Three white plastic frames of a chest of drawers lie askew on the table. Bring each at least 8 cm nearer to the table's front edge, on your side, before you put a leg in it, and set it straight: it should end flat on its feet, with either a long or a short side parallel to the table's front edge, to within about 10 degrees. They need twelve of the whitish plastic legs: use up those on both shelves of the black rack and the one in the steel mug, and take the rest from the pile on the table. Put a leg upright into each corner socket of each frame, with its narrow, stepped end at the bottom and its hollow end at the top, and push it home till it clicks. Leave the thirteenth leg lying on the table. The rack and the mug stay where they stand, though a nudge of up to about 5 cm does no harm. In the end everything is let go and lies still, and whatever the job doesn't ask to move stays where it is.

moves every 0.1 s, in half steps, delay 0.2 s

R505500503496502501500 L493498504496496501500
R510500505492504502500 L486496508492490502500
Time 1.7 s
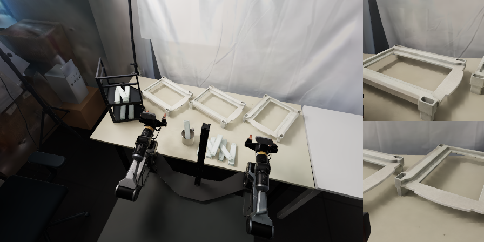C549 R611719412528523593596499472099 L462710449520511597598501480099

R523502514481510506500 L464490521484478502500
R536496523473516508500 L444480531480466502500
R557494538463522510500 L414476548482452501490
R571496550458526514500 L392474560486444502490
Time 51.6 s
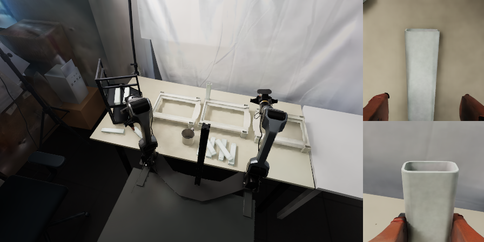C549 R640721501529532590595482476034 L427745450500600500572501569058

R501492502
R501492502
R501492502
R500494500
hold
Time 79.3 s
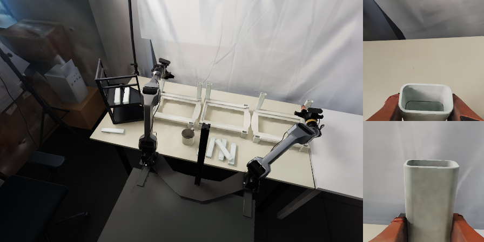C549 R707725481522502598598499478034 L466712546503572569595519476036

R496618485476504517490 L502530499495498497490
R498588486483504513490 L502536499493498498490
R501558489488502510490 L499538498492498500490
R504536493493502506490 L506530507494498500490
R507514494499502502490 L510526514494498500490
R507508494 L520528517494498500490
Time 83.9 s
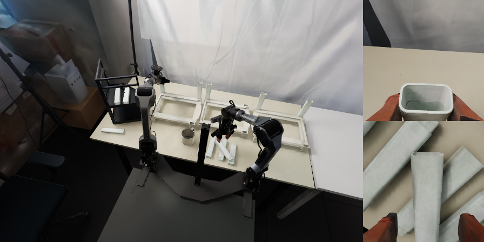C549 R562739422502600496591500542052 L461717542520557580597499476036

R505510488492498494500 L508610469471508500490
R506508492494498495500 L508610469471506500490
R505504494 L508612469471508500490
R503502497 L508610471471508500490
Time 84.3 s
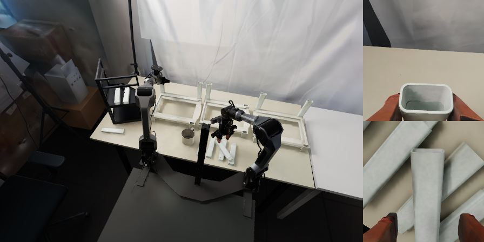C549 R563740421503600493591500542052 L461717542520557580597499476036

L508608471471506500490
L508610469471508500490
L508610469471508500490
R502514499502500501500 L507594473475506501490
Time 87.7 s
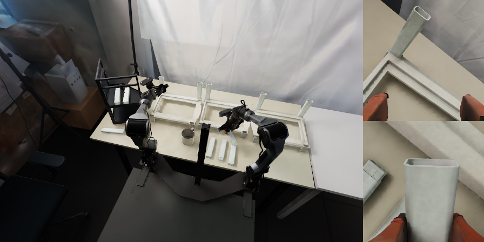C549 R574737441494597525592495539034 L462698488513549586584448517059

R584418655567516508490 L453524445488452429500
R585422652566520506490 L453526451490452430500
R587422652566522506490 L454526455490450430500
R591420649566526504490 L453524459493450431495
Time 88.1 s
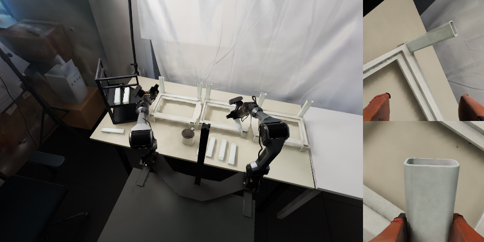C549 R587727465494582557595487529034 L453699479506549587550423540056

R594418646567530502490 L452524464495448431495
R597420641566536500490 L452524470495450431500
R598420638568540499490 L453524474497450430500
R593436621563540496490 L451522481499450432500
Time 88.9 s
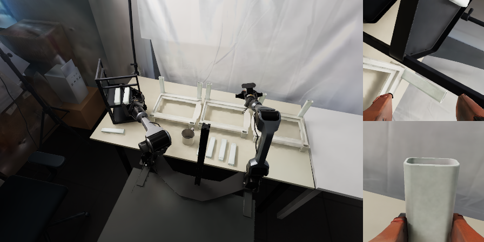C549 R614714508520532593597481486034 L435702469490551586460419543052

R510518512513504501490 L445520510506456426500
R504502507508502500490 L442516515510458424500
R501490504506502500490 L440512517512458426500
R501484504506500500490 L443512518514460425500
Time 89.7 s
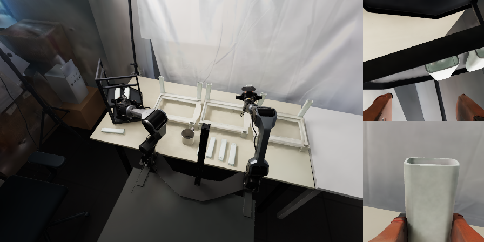C549 R618721511526524593596481478034 L414708471486554583403476499052

R502488501 L484504509508488469500
R502490501 L494504508505494482500
R502492501 L500502506503498489500
R502492501 L504502505502502493500
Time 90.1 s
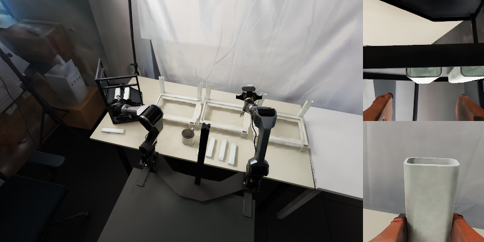C549 R618720512526523594596482478034 L409708472487552584401495487052

R502492501 L504504505502502493500
R502494499 L504504505502502493500
R502494499 L504504505
R502494501 L503502503
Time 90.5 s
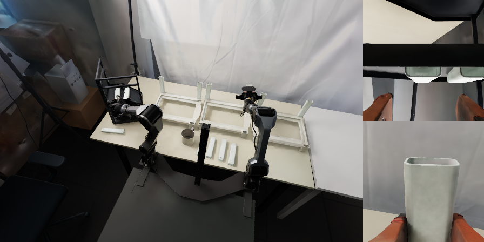C549 R618720512526523594596482478034 L408708473487552584401498486052

R502494499
R500496500
hold
hold
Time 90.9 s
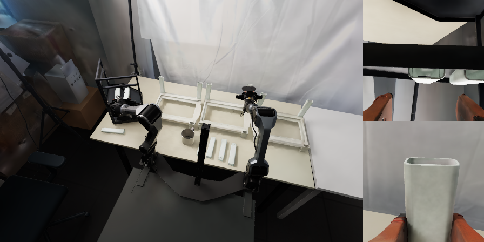C549 R618719512526522594596482477034 L409709473489552585401501487052

hold
R501522498496500499490 L498506507
R501542498491502498490 L496512516
R501550496490500501490 L493524533
R500556494488500501490 L490532546
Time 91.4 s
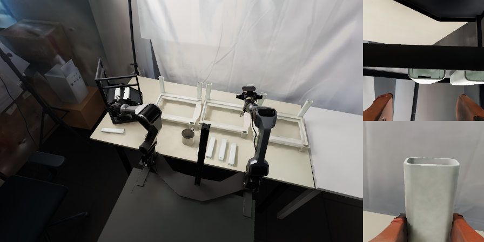C549 R618719512527522594596482477034 L409709474490552585401502487052

R499548502490500501490 L489534549
R497538511492500500490 L489530547
R491530519494500500490 L490522538
R484532523492500502490 L492516529
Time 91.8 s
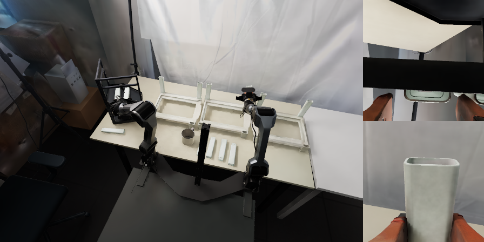C549 R618723512527524593596481477034 L408714481490552585401502487052

R476532519492500502490 L497508518
R470534517492500502490 L498504509
R468534511492498502490 L499500502499500502460
R471534506492498502490 L499500502499500502460
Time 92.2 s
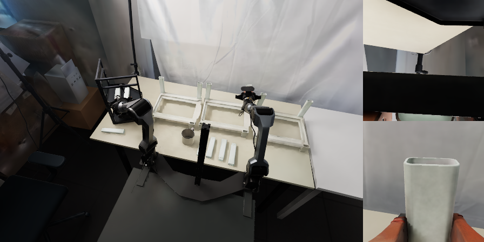C549 R618723515528524593595481476034 L407717485490552585401502487052

R479530498495498504490 L501500502499500502463
R486526494499498504490 L500502500499500502465
R495528483509496508490 L500502500499500502465
R502530472516494512490 L500502500501500502465
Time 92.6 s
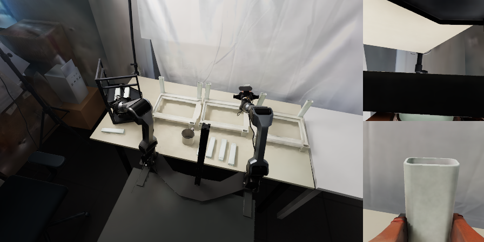C549 R615724516528523593595481476034 L407717485489551585401502487036

R508532462521494515490
R518532460520496517490
R523542458517498516490 L502492499502500499490
R528550459515498515490 L504480499506500498490
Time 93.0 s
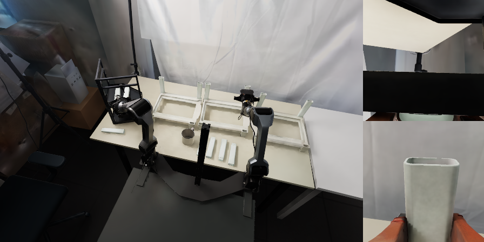C549 R616723513525513596597489477034 L406717485489551585401500487036

R521582463495500512490 L504472499508500500490
R511608468478500510490 L504464499511500501490
R503634468463500509490 L502470499508500500490
R502656464454500507490 L502478499508500498490
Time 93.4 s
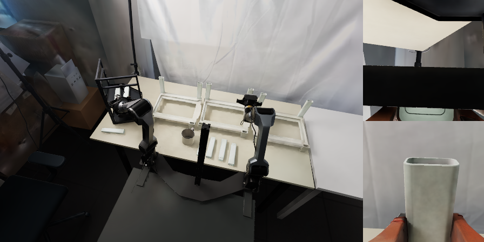C549 R619724508523503597597499477034 L406715485488550586401500487036

R501644466456500506490 L502478491504500499490
R501638468458502506490 L501476483
R502636470459502508490 L506470455498500499490
R502634470459502508490 L511468430496502499490
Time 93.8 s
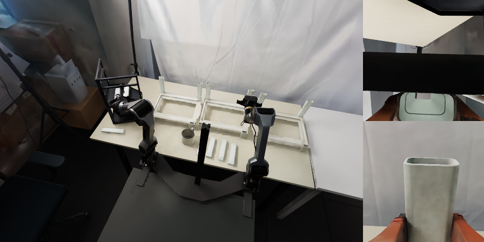C549 R619726508523503597597499477034 L407713485488549587401500486036

R502634470458500506490 L517472414492504502490
R502636470458500506490 L522478410489506505490
R502636470459502508490 L529478413480510524490
R502636470459502508490 L532474416472516541490
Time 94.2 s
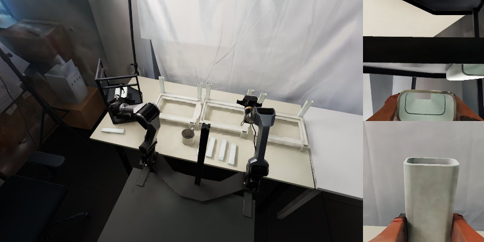C549 R619726508523503597597499477034 L407708475487550586401498486036

R502636470459502508490 L536472421466520556490
R501636468459502508490 L535470426462524563490
R501636468459502508490 L533464432462526569490
R502636470459502508490 L532462437462526571490
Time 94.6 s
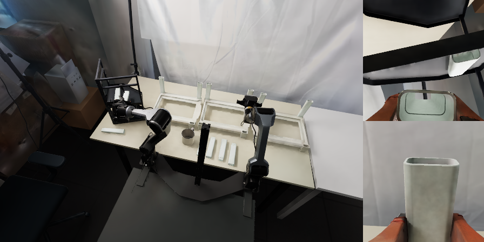C549 R619726508523503597597499477034 L412703462482558579403474497036

R502634470459502508490 L536468444462532569490
R502634470459502508490 L535470448461536567490
R502636470459502508490 L537478454458544564490
R502636470459500508490 L536484460457548560490
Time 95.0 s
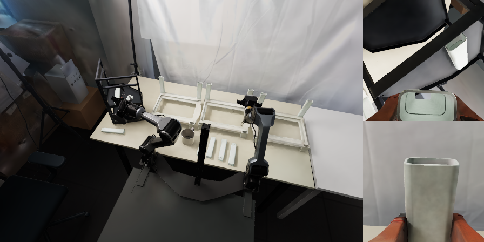C549 R619726508523503597597499477034 L417698453472564572418445517036

R502634470459502508490 L541490469460554555490
R502636470459502508490 L545494477463558552490
R502636470458502506490 L557498488468564547490
R501636468458502506490 L565500496473568543490
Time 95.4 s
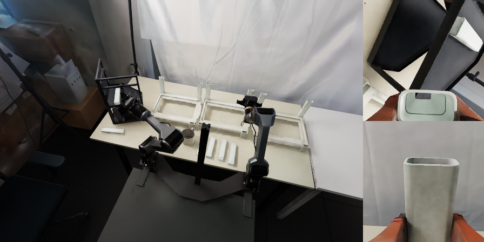C549 R619726508523503597597499477034 L425695447469569565453429553036

R501636468459502508490 L573500506479572537490
R502636470459502508490 L579500513485574534490
R502634470459502508490 L587498519487578529490
R502634470459502508490 L592498523490578524490
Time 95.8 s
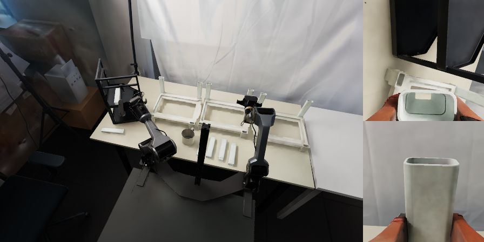C549 R619726508523503597597499477034 L437696448481574565494433574036

R502636470459502508490 L597498526492578521490
R502636470459502508490 L601500527490578517490
R502636470459502508490 L608500529490578517490
R501636468459502508490 L615498530490578515490
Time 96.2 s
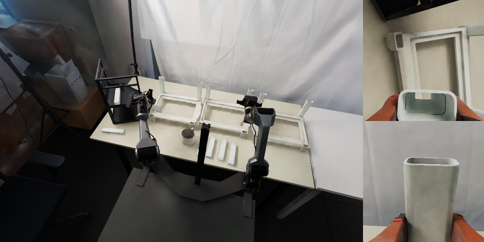C549 R619726508523503597597499477034 L454696452503576565536439571036

R501636468459502508490 L623498529490576515490
R502636470459502508490 L627498530492576517490
R502634470459502508490 L637500527495572518490
R502634470459502508490 L641500528497570520490
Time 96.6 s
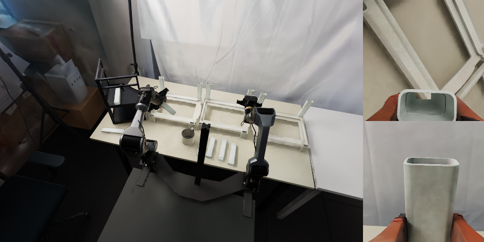C549 R619726508523503597597499477034 L473697456524582553569447550036

R502636470459502508490 L646500529502566522490
R502636470459502508490 L647502533507564523490
R502636470459502508490 L651506532512562526490
R501636468459502508490 L653510531513558525490
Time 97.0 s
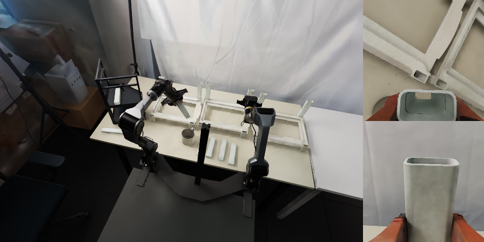C549 R619726508523503597597499477034 L498699460533587535588458520036

R501636468459502508490 L636522525512550528490
R502636470459502508490 L619532522509544531490
R502634470459502508490 L575548514504528528490
R502634470459502508490 L540560509500516523490
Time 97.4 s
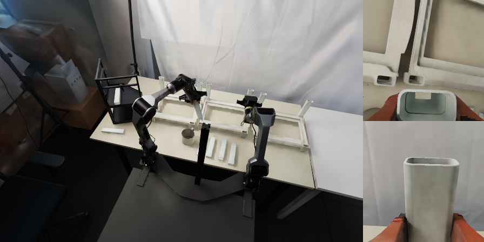C549 R619726508523503597597499477034 L524702464532591528595471488036

R502636470459502508490 L512552507502506514490
R502636470459502508490 L502540508504502507490
R502636470459502508490 L498522509
R501636468459502508490 L496510509
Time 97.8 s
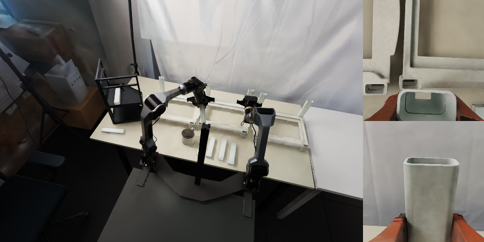C549 R619726508523503597597499477034 L531712464524594524596481478036

R501636468459502508490 L496502507
R502636470459502508490 L496500507
R502634470459502508490 L496500507
R502634470459502508490 L496500507
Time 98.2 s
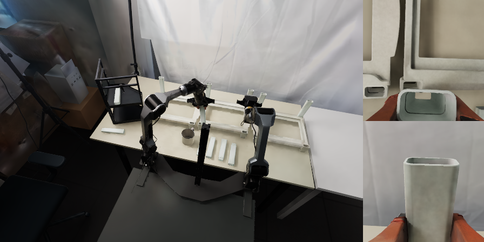C549 R619726508523503597597499477034 L532713464523594525596482478036

R502636470459502508490 L497500505
R502636470459502508490 L497500503
R502636470459502508490
R501636468459502508490
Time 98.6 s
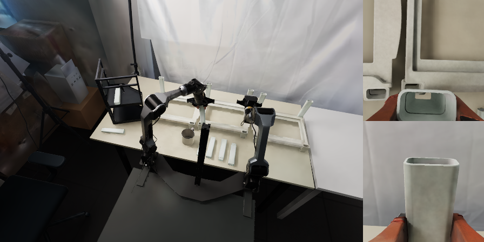C549 R619726508523503597597499477034 L531714465523594526596483478036

R501636468459502508490
R502636470459502508490
R502622472462502507490 L498512501498500501490
R501612475466502506490 L496528501494502502490
R503582480476502505490 L496530499494502502490
R504552486484502502490 L495526497495502504490
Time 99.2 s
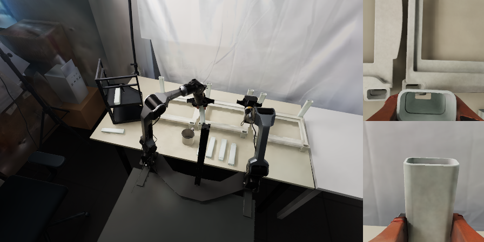C549 R619726508523503597597499477034 L531715465523594526596483478036

R504532493490502501490 L498516507
R505512496498502501490 L496516514
R506506498 L489518520
R504500501500502500490 L484518525
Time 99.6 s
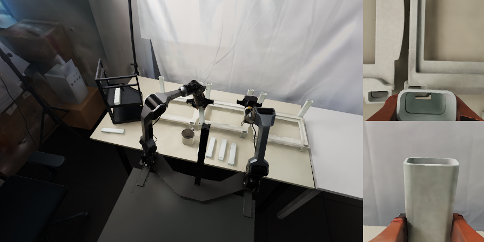C549 R619726507523503597597499477034 L530716466522594526596483477036

R506500500500502500525 L479518521
R506502500500502500525 L477516515
R504502501500502500520 L478516510
R504504499 L479512506
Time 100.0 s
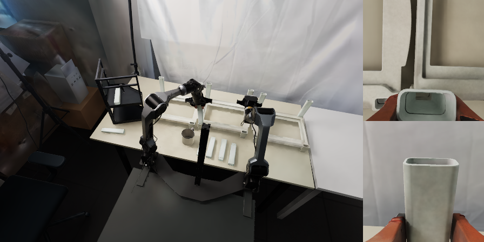C549 R619725507523502597597499477046 L528718470522594525596483478036

R502506485 L487510498501500502490
R498508471 L491508490503500503490
R487510441 L502508477511498509490
R478512417495500504500 L511510466519496515490
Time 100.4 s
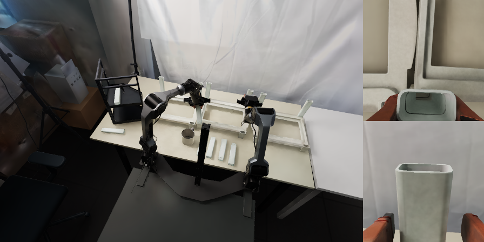C549 R619724507523501597597499477057 L526718471523594525596483478036

R454518399482492516500 L517510458524496518490
R434524392468486528500 L520510453525496516490
R413534392457480537500 L524516452523496514490
R399546394446476545500 L527520451521496515490
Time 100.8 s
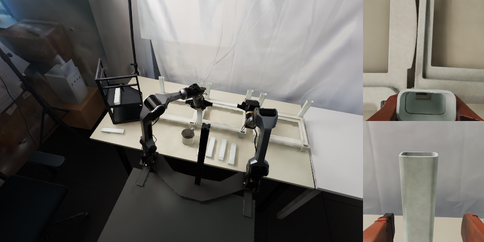C549 R616724493522506597597502478057 L528718466516592537597492477036

R392554392440476546500 L513538459506494515490
R391558390438478545500 L494556466494494516490
R392560383434482540500 L478568473485492519490
R392560379433484536500 L473574470481494522490
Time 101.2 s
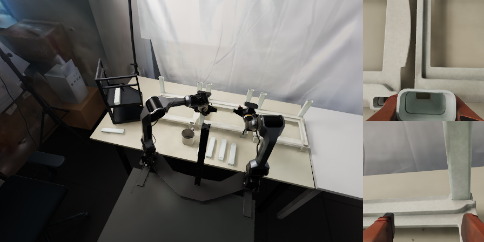C549 R601727477506533594597521486057 L533719461511587549597500477036

R393560373431488528500 L473568472483494520490
R395560368429490522500 L478566473482494518490
R398560361431494512495 L478566473483494520490
R401558360431498507495 L478564473483494520490
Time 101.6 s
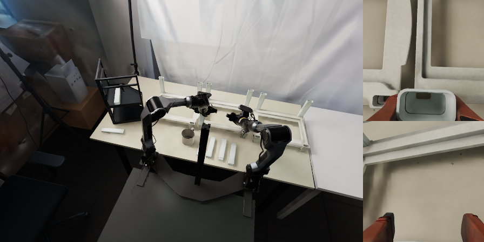C549 R583732459489561578592535485057 L533719460510587549597501477036

R406552361435506498500 L478564473484494517490
R408548362439508490500 L478564473482494518490
R412544367446510480500 L478566473483494520490
R413540371451508473500 L478566473483496520490
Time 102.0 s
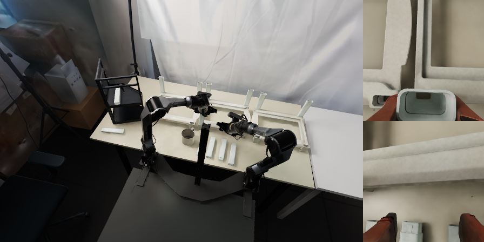C549 R565739437484584552591533475053 L533719460510587549597501478036

R425538390460502464500 L478564473483496520490
R438532408469496459500 L478564473483496520490
R462526434479496464500 L478566473483496520490
R482520453485496471500 L476566474483496520490
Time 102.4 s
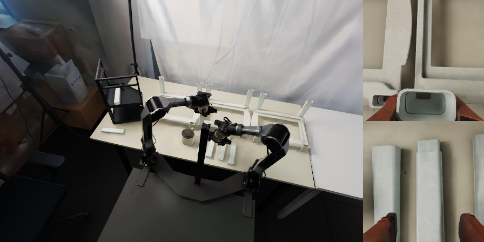C549 R548743419495595532594516468053 L533719460510587549597501478036

R501516473492500479500 L476566474483496520490
R512514482494500485500 L478566473483496520490
R516514489494502487500 L478564473483496520490
R516514491497500488500 L478564473483496520490
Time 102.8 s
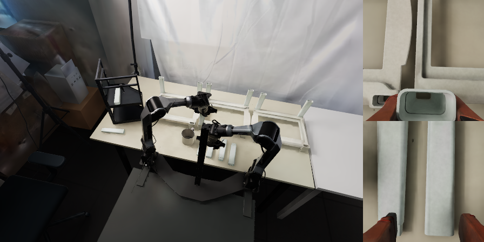C549 R542744413503596526595505471053 L533719460510587549597501478036

R514512492497500488500 L478566473483496520490
R514512492497500488500 L478566473482496518490
R515510494497500490500 L478564473483496520490
R509506495 L478564473483496520490
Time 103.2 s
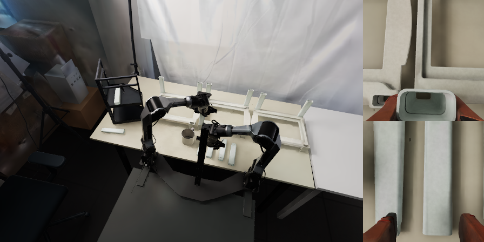C549 R543745412505597526595503470053 L533719460510587549597501478036

R504504499 L476566474483496520490
R502502499 L478566473483496520490
R502502499 L478564473485496519490
L476566474483496520490
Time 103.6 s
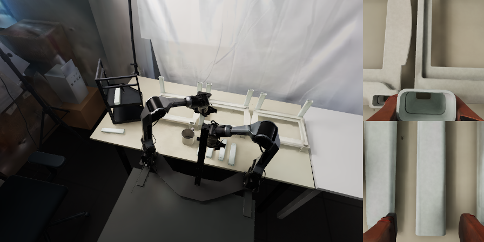C549 R544746412508597525595500470053 L533719460510587549597501478036

L478566473482494518490
R503512503 L481556476486496517490
R504524507504500499500 L484546482489496513490
R509546516508498498500 L492526488494498508490
R509562523510498499500 L501506496499500502490
R505566526510498499500 L501502498500500500490
R503560524511498501500 L504498499500500500490
